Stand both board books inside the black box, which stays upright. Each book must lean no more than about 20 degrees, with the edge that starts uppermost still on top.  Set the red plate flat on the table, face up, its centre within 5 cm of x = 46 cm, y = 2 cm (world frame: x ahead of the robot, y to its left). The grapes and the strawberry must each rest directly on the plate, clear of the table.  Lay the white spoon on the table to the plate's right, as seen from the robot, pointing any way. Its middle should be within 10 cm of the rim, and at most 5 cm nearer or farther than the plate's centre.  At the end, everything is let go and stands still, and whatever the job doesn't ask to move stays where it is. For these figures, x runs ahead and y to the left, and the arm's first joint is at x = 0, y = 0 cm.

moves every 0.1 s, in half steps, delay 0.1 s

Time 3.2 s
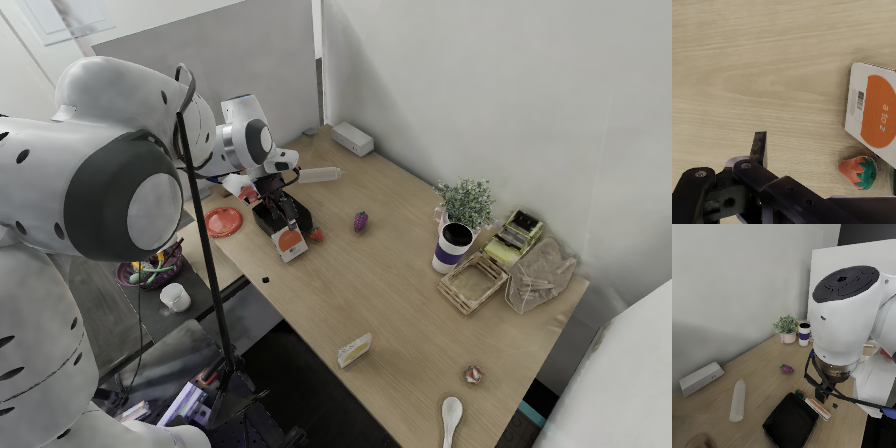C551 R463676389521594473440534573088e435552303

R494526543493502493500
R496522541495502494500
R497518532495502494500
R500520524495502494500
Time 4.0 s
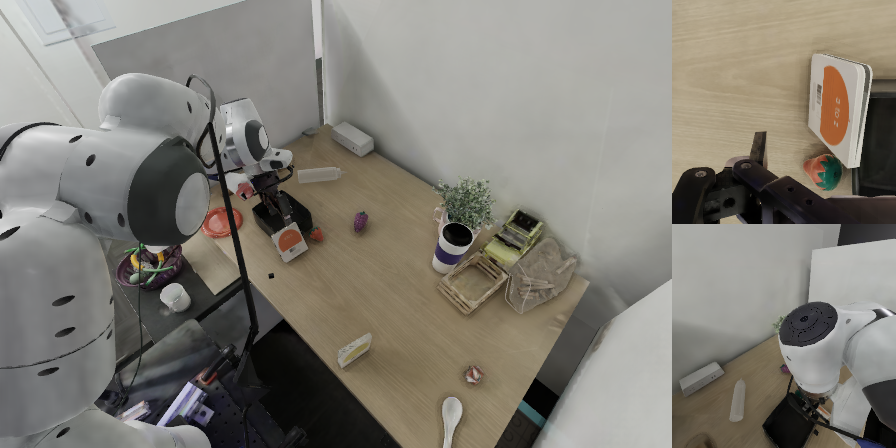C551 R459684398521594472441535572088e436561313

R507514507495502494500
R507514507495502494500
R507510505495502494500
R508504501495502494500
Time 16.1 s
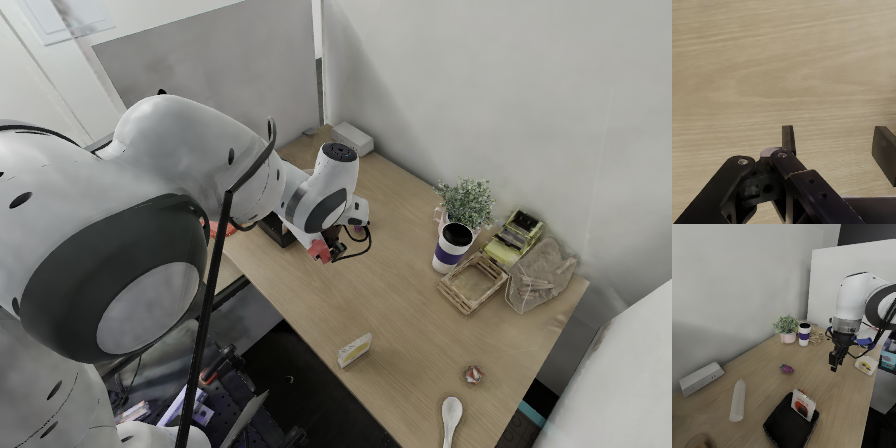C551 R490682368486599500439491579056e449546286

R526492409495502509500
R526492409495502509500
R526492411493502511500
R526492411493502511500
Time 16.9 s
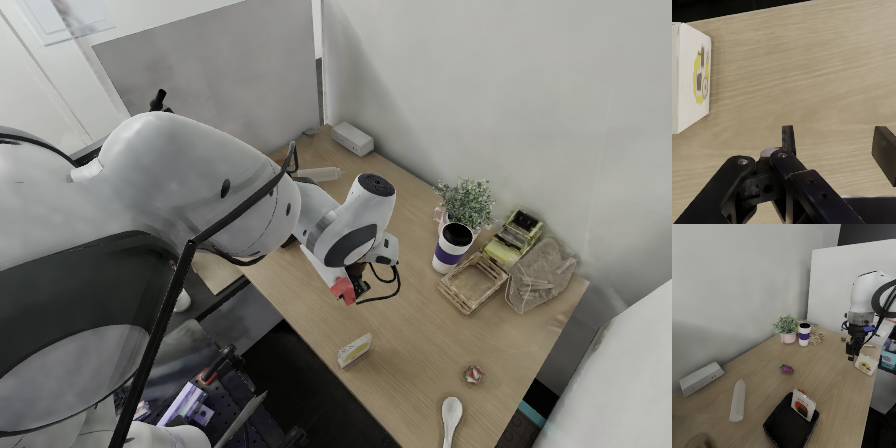C551 R502682339482598492446496584056e448543278

R532494411491502507500
R532496413489502507500
R520496438493500507500
R517496444495498507500
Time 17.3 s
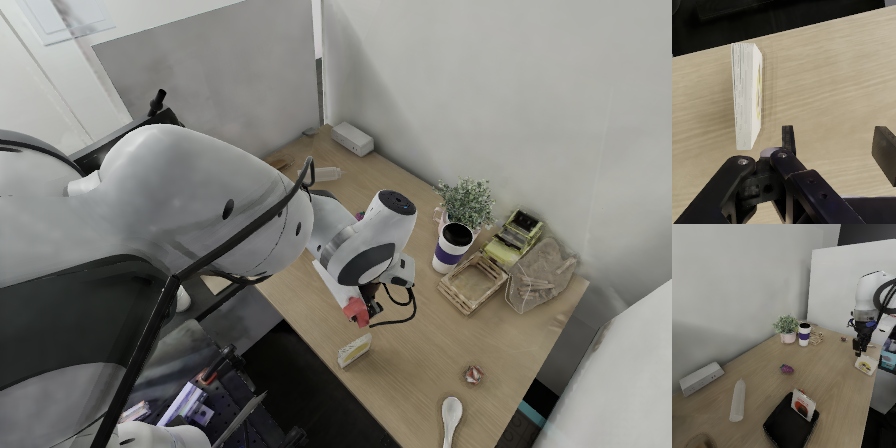C551 R508682326480597488450500586056e449542275

R514496453498496504500
R514496453498494504500
R512496459500494504500
R509500465500494504500
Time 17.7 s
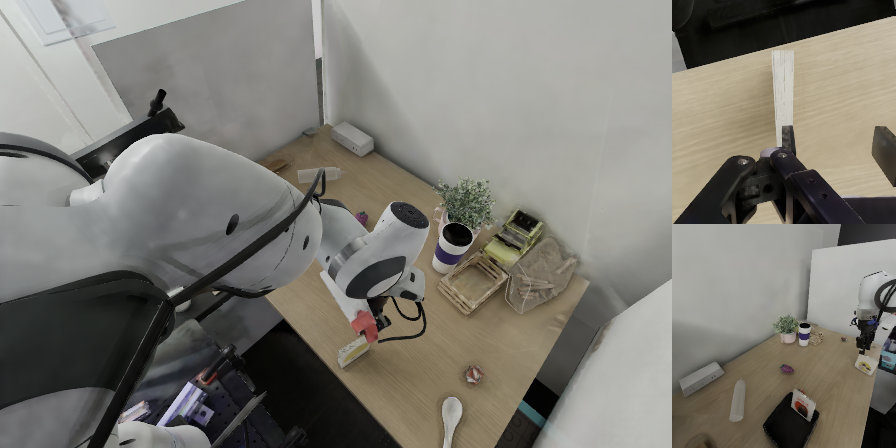C551 R510683320479597487451501587056e450542274

R505502471500494504500
R504504476500494504500
R502506480500494502500
R504508482500494502500
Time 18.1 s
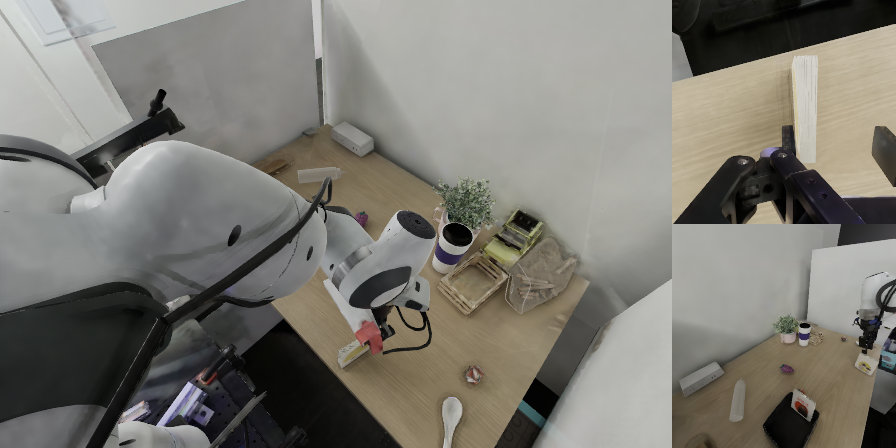C551 R512683316478597487451501587056e450542273

R504508482500494502500
R507510483502494502500
R507508487502494502500
R505508493502494502500
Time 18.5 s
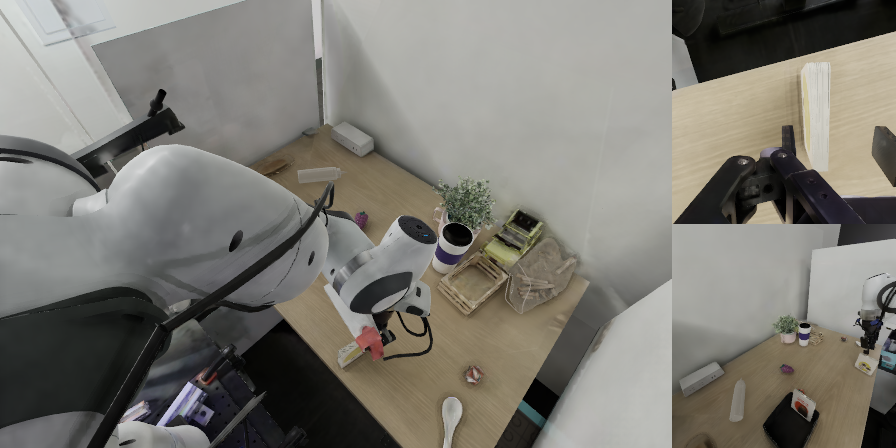C551 R512684313478596486451502587056e450542273

R506506497504492502500
R506506501504492502500
R506504501504494500500
R506504501504494500500
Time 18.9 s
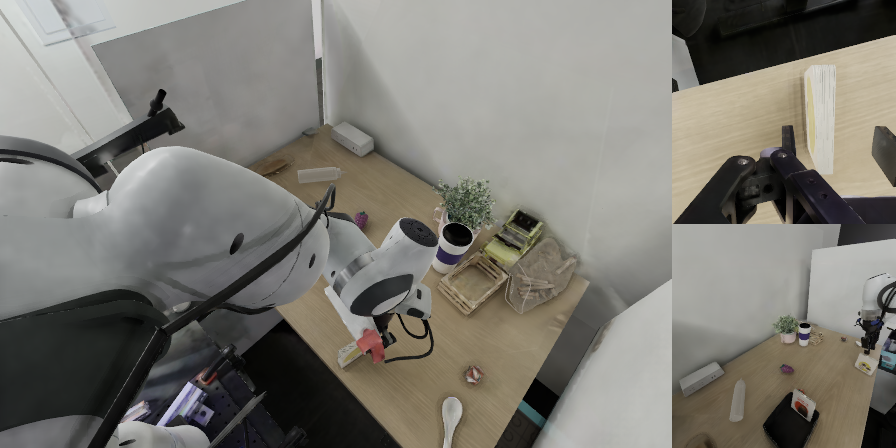C551 R512684313477596486450501587056e450542272

R504504502
R502504504
R500504504
R499504506
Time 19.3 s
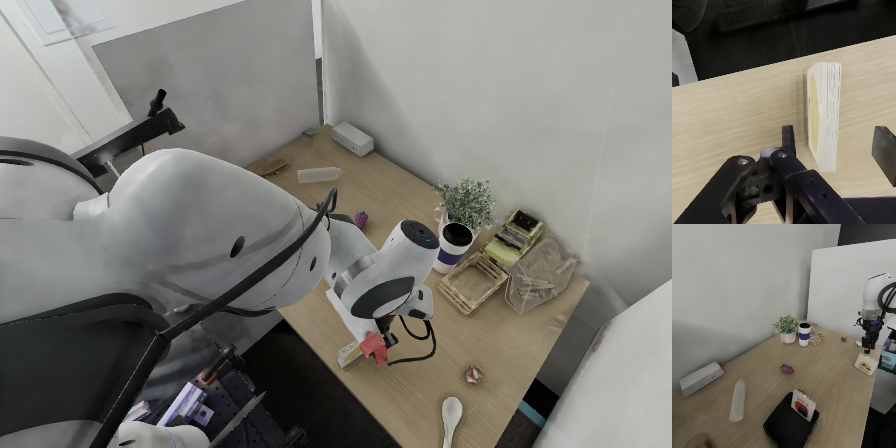C551 R512684312478597486448500586056e451542272

R498504504
R500504502
R500502502
hold
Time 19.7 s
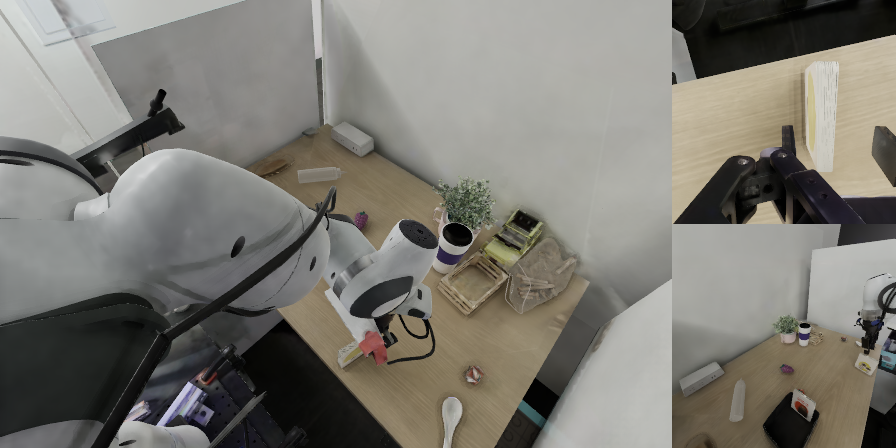C551 R512685313478597487448500586056e451543272

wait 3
R496524498
R489546495
R483568491
R479582488
R485562487
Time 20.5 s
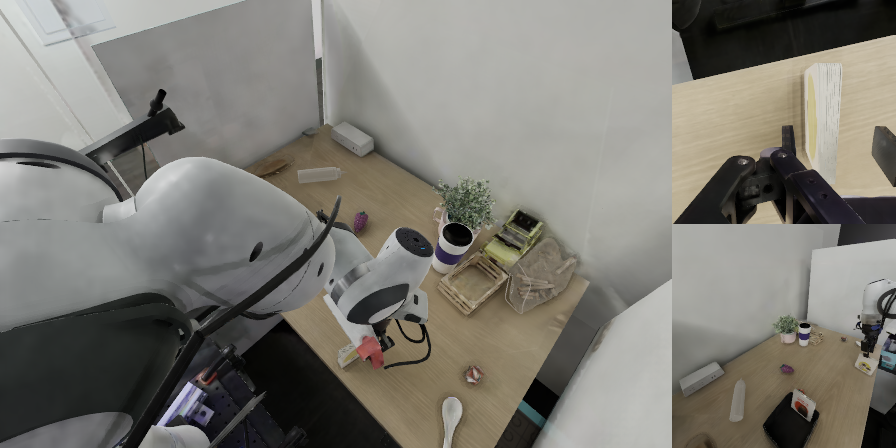C551 R510692312478597488448499586056e454544274

R493536491496500500494
R501512492496500500494
R505500493496500498482
R508496495498500498487
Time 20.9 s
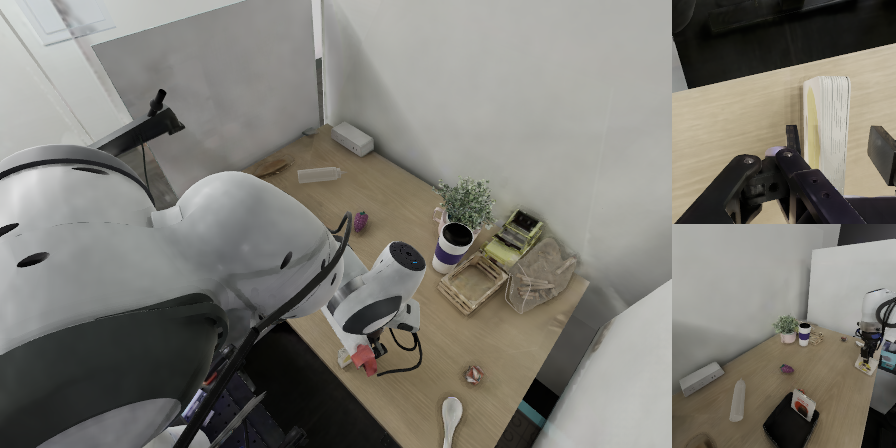C551 R508698312477596487448499585050e457546275

R510496495498500498475
R508496495498502498484
R506496497498502498462
R502498498498502498469
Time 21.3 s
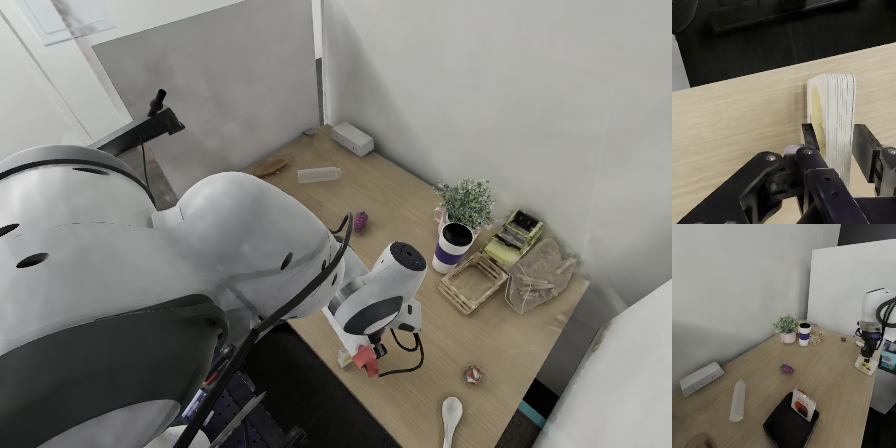C551 R510697311477597487448499586022e457546275

R500498500498500500478
R498498502498500500486
R498498502500500500486
R498498500500500500486
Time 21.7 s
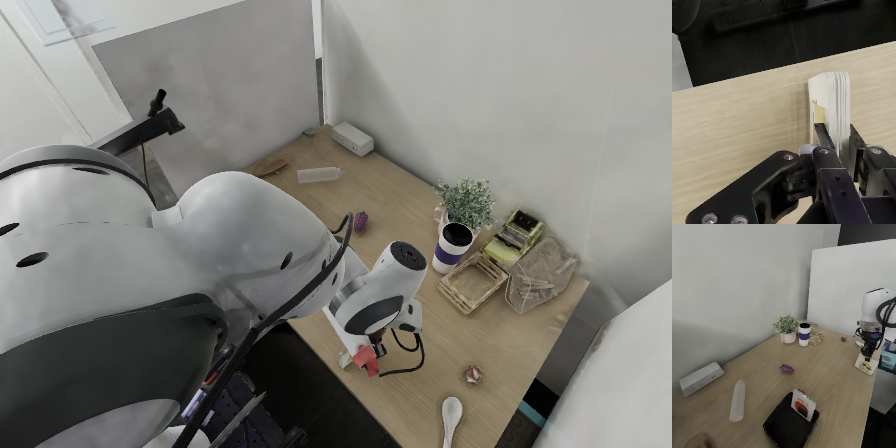C551 R510697311478597486448500586014e457546275

R502476502
R504452502
R506426503
R504406504
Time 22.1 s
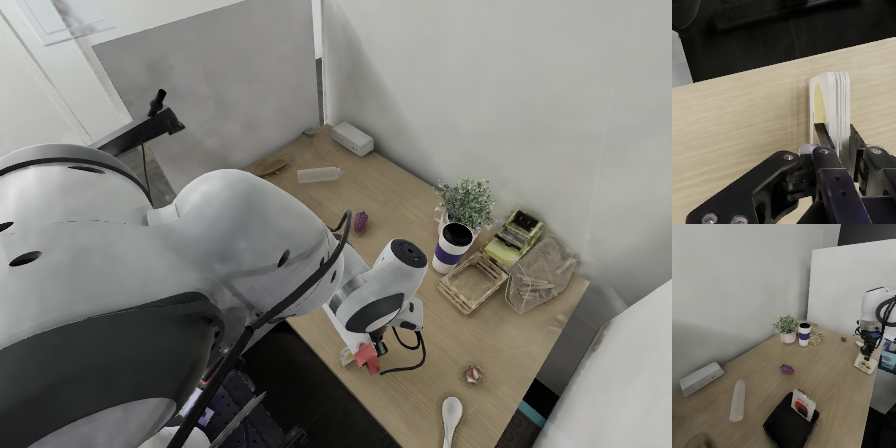C551 R511694312479597486448501586014e455545274

R498424502
R492448501
R486474499
R482490500501500506490
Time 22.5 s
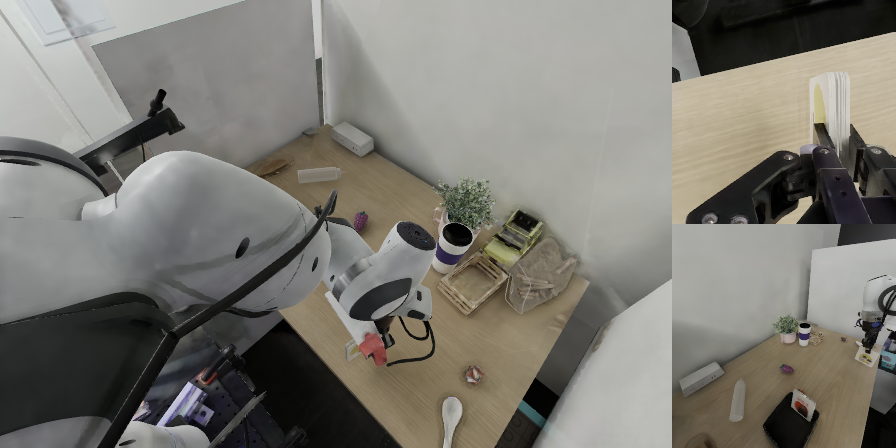C551 R513685312480597486448502586014e451543273

R482496500501500506490
R486496501
R490496501
R494496501
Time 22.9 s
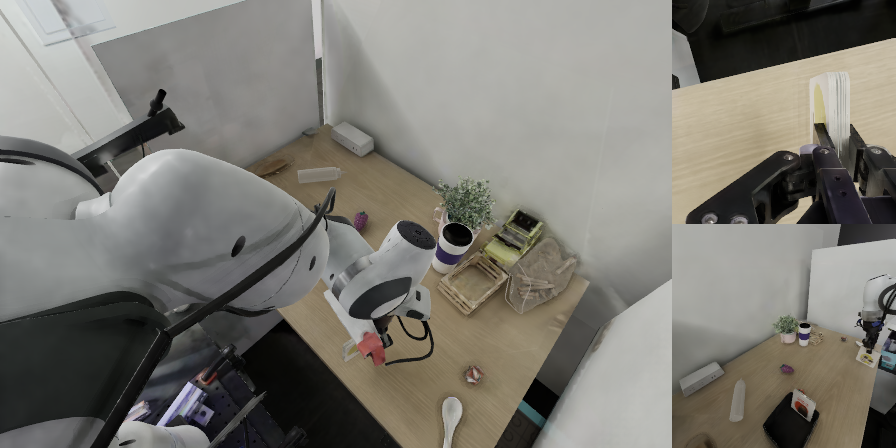C551 R511685312478596486449501586014e450542272

R496496500
R498496500
hold
hold
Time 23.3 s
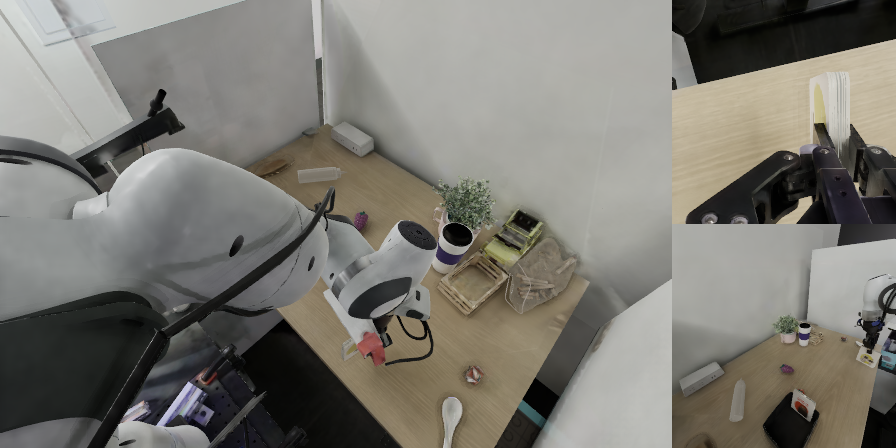C551 R511685312478596486448500586014e450542272

hold
hold
hold
hold
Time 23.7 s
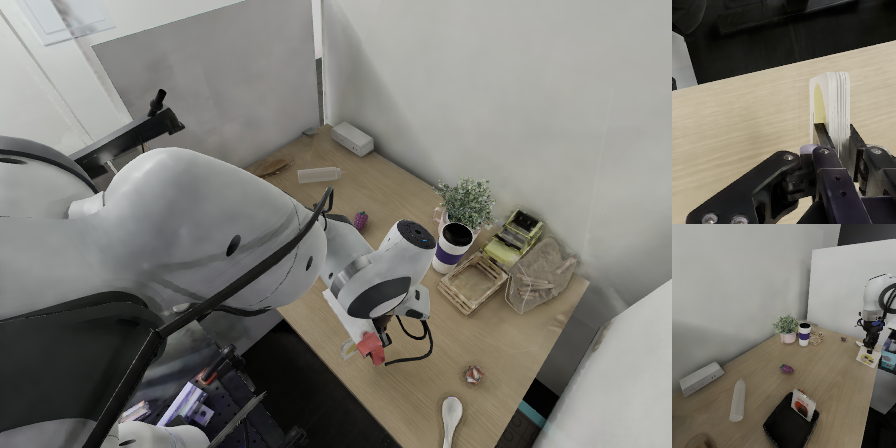C551 R511685312478596486448500585014e450542272

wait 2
R488494519502508500490
R476488540502514500490
R461482562502520500490
R452476573502522498490
R449474577500524498490
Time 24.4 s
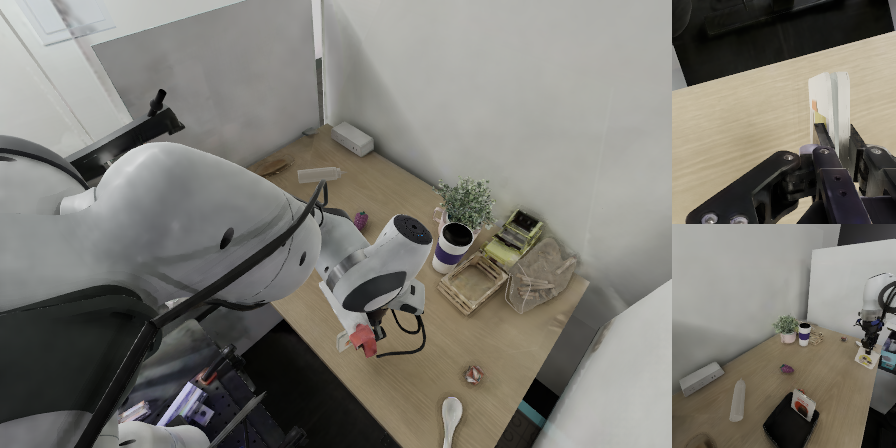C551 R507683319476597490454498589014e448541273

R447474577500526498490
R447474577500528500490
R449476575500528500490
R448476573500528500490
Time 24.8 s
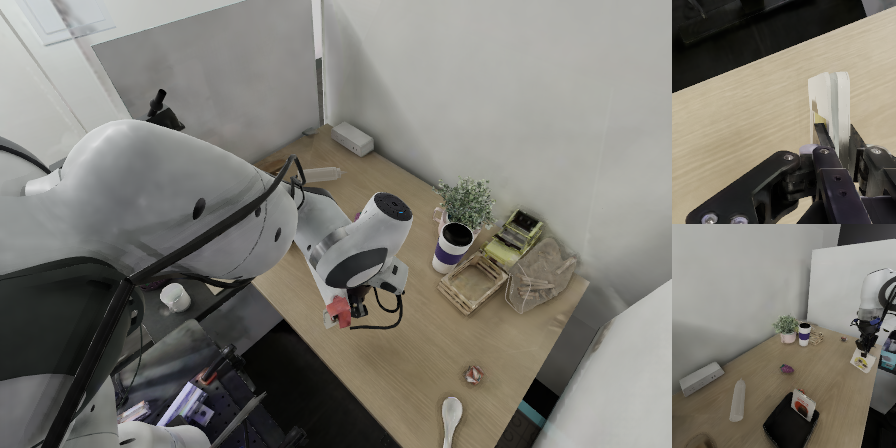C551 R499679332476597495465496593014e444540274

R451476575500528500490
R451476575500528498490
R451474577502528498490
R453474581502528498490
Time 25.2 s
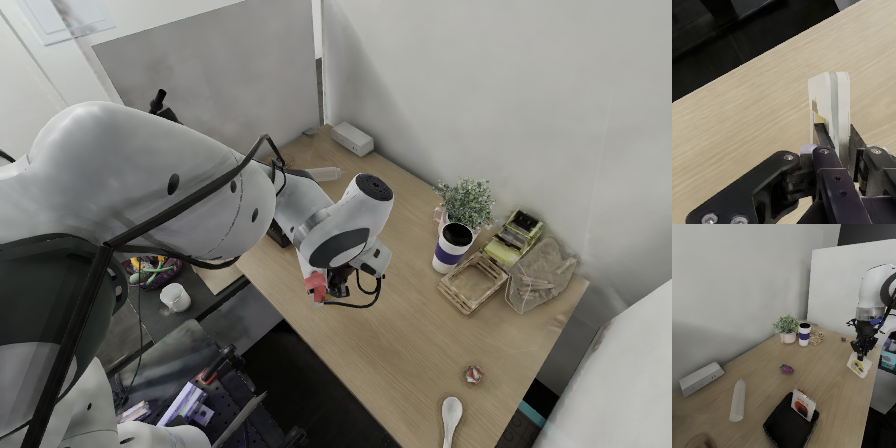C551 R491676342475597498476495597014e441539275

R455476582502528498490
R457476584502530498490
R462478588504530498490
R462478592504530498490
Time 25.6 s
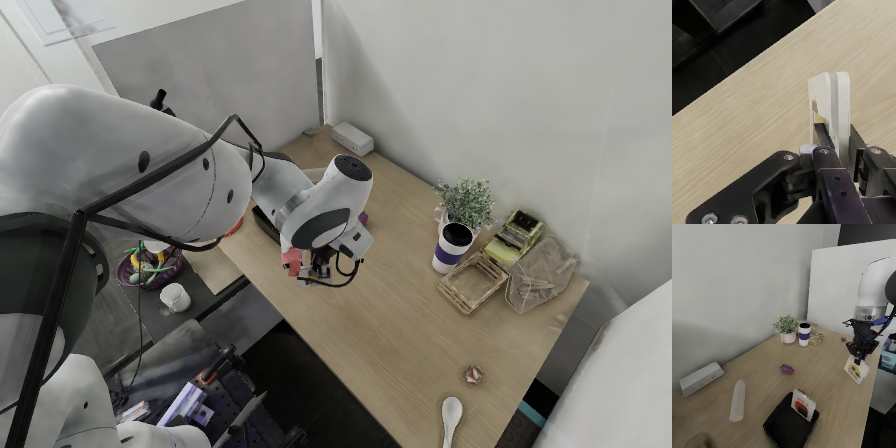C551 R482672353475597502488495599014e437539276

R464478594504530498490
R462478594504530498490
R463478596506530495490
R463480596506528497490
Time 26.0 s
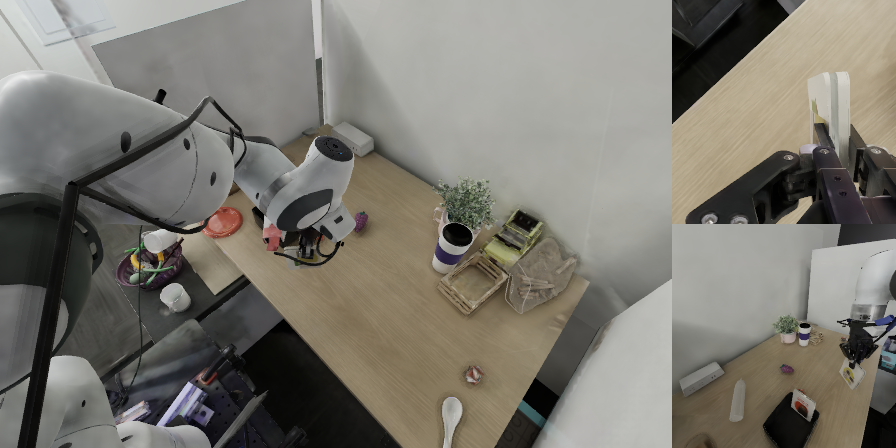C551 R475668364476597507501493600014e435538277

R463480596506528497490
R461480596506530497490
R461480598504530498490
R461484598504532500490
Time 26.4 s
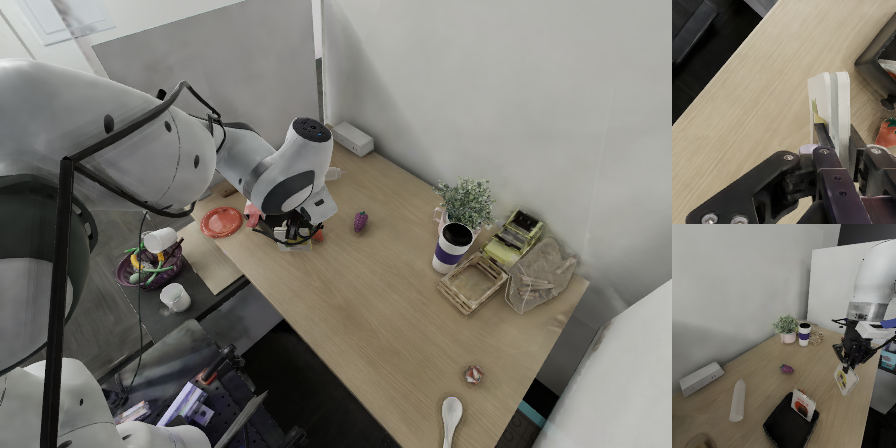C551 R468664376478597511512491599014e433538278

R461486600506532499490
R461490602506534499490
R461494604506534499490
R459498606506536501490
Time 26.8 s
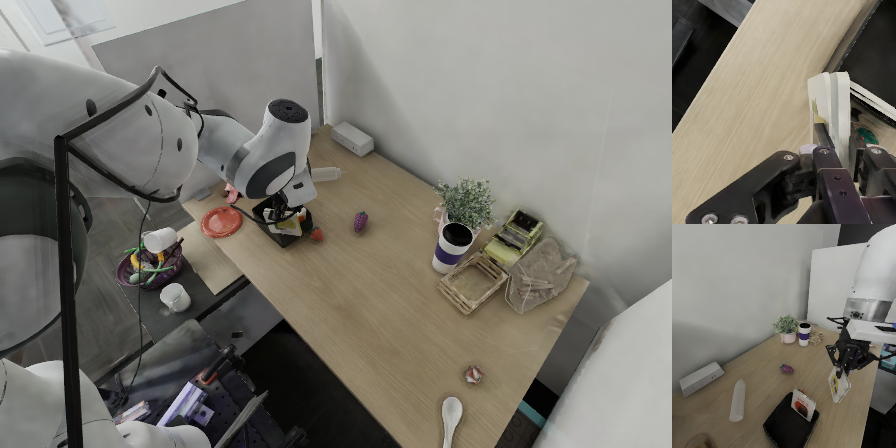C551 R460659387481597517526489596014e431539280

R462502608506538501490
R464506608506540499490
R464508608504542500490
R462514608504538498490
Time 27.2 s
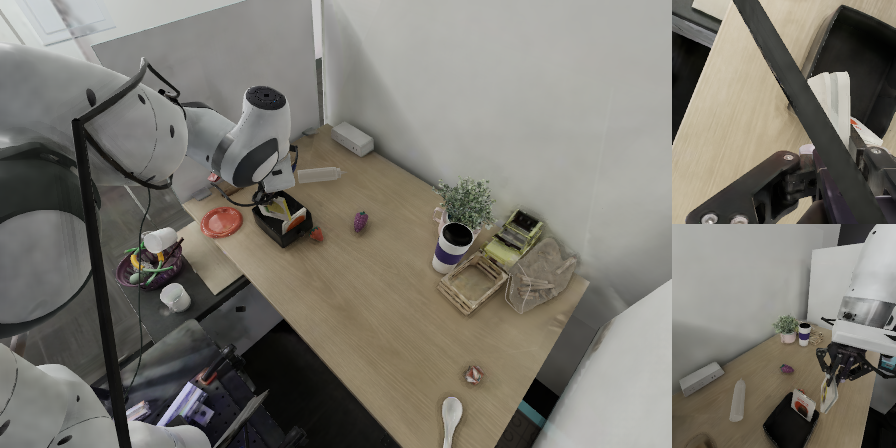C551 R452657399484596523543486589014e431540284

R462518608504534500490
R465536606504530500490
R471550601504528500490
R485578580504528498490
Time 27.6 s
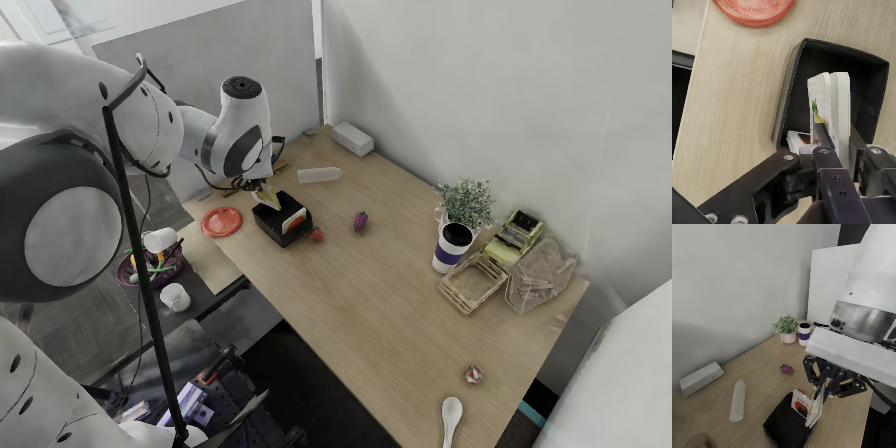C551 R445657410487596527556485582014e431543290

R497600560504528498490
R506614544504528498490
R509618533504528498490
R506618524504522498490
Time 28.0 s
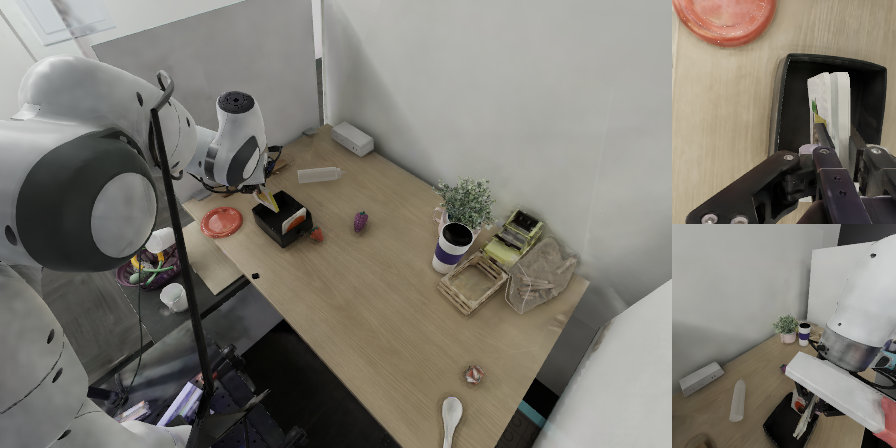C551 R443670415491595529565484574014e433548298

R501612514502514498490
R499588510502508498490
R499576508502506496490
R499568508502506496490
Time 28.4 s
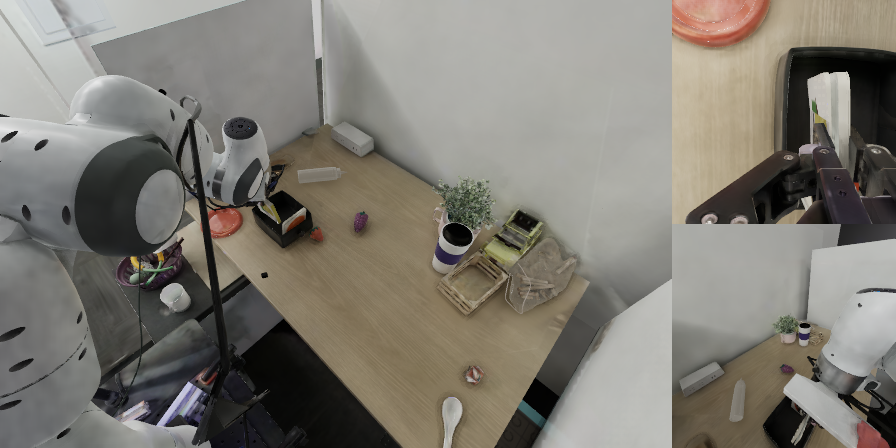C551 R443682416492595530569484571014e435552304

R497564506502504496490
R494560505
R497548506
R496544502
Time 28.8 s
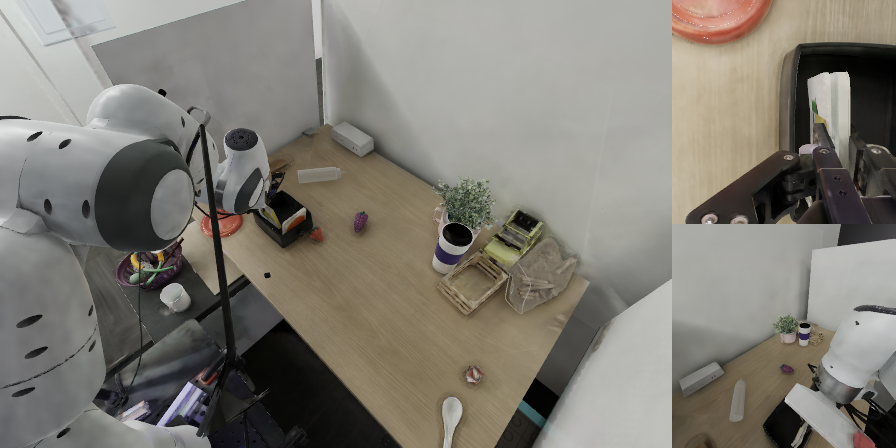C551 R442687415492595530569484570014e435555307

R496538502
R494538499
R492538499
R492540497
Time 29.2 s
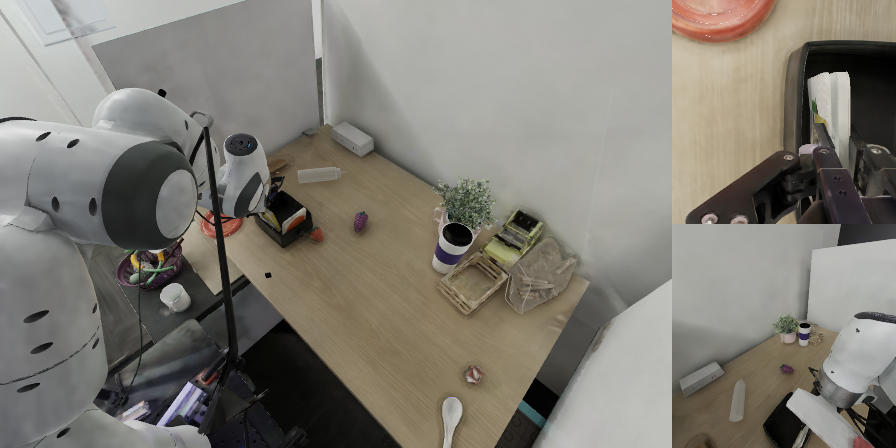C551 R442690414492595530569483570014e435556308

R492540497
R494536499
R496530502
R498526504
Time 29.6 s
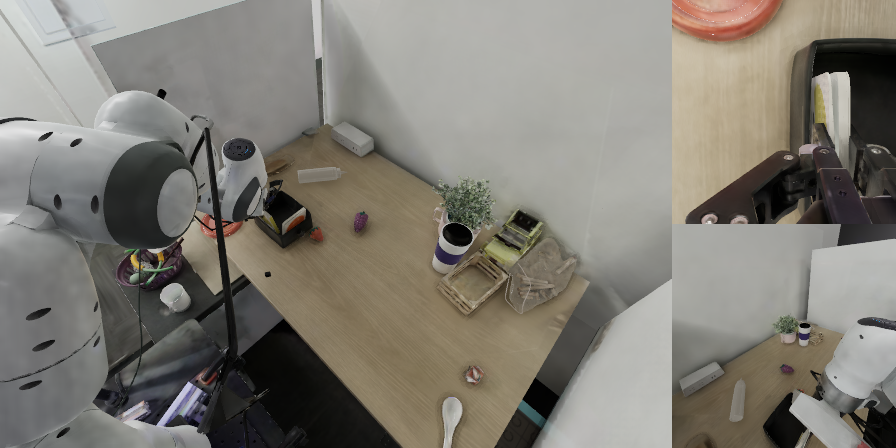C551 R441692413492595530569483570014e435556308

R498526504
R498524504
R498524504
R498522504
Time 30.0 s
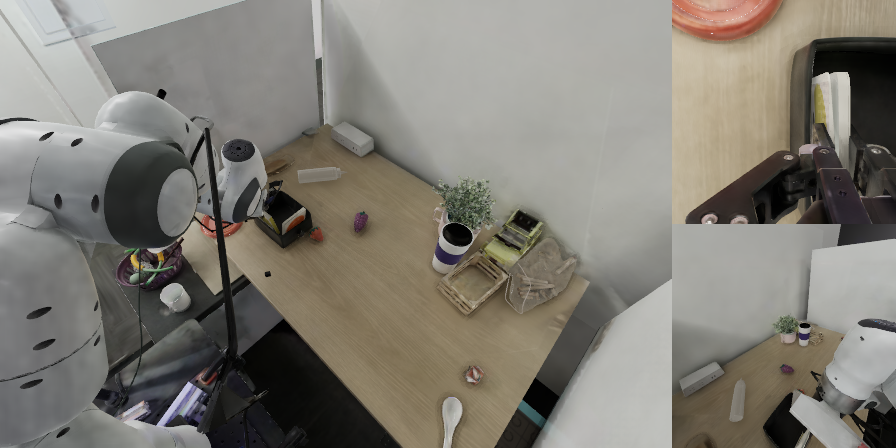C551 R441693413493595531569483570014e435557309

R498516504
R500508504
R502502504
R502496504
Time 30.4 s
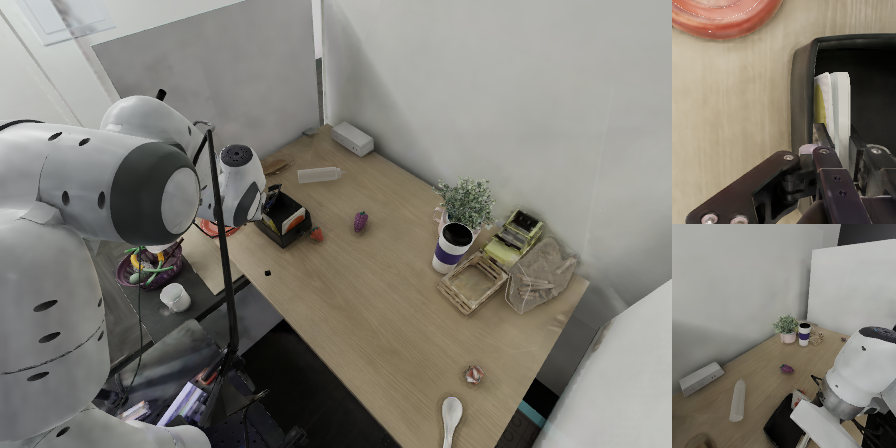C551 R440695413494595531570482569014e435558310

R502496504
R502496504
R502498504
hold
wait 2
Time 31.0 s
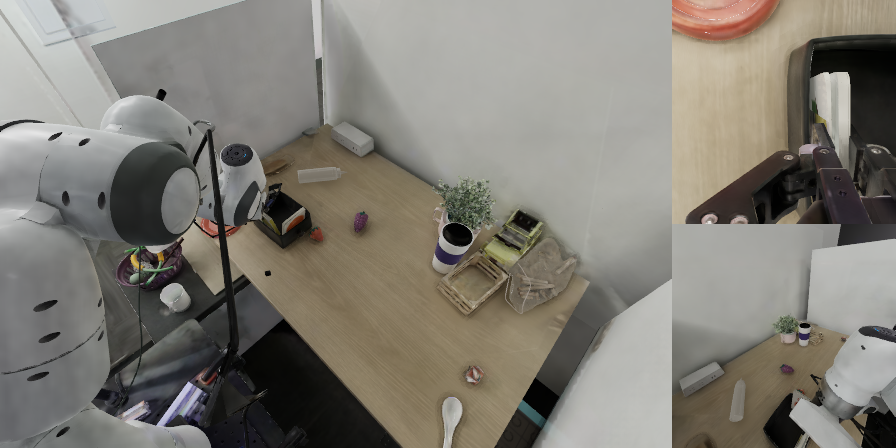C551 R440695414494595531570482569014e435558310

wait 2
R500500500498500500532
R500500500498500500532
R500500498498500500531
R498502498498500500523
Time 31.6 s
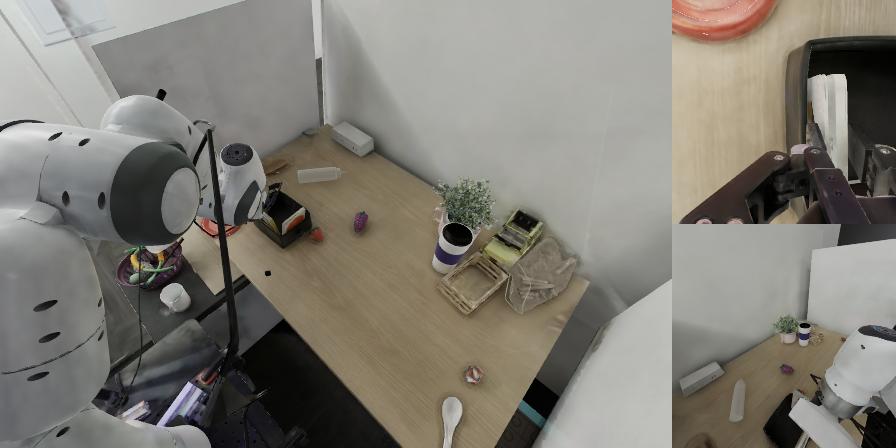C551 R441694414494595531570481569032e435558310

R498502496498500500514
R498502496498500500505
R499478490498496500500
R503456484500494498500
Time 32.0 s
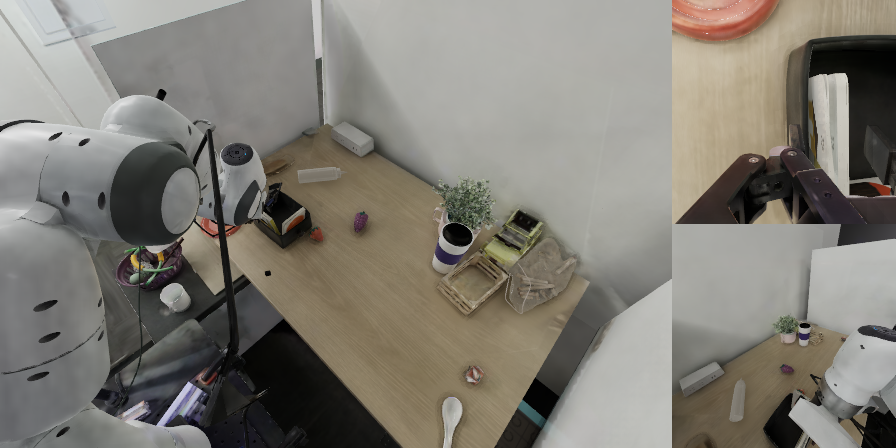C551 R440695414494595531570482569046e434557310

R502438478499478494500
R503424472497462490500
R503420464497450488500
R504420459497446488500
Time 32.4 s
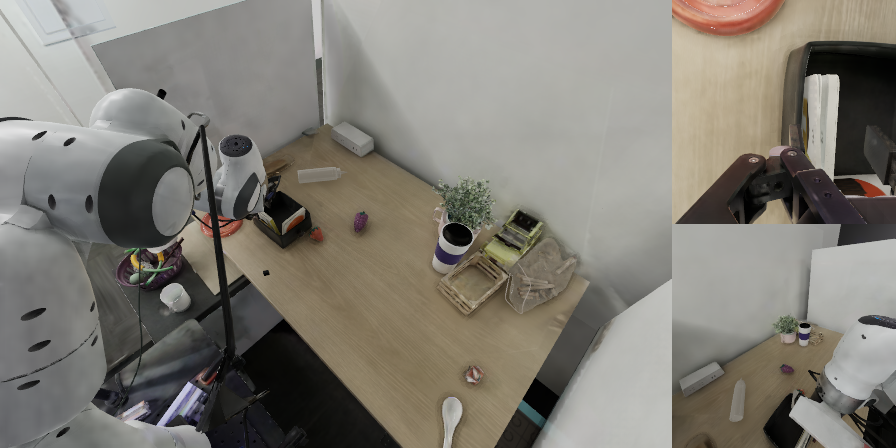C551 R441687414493596529559481578046e435554307

R502426458497444486500
R500432456497442486500
R494442458497442486500
R489448463497442486500
